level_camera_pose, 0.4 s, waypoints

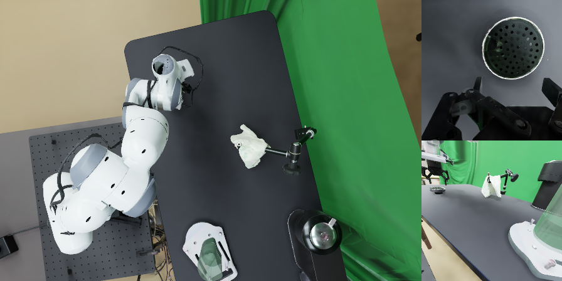R -154 1325 285, 0 100 0, -93 0 36, 84. Camera 1379, 0 100 4, 100 0 0
R462831321500600500407500536084

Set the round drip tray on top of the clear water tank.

R461839321499600501407499536084
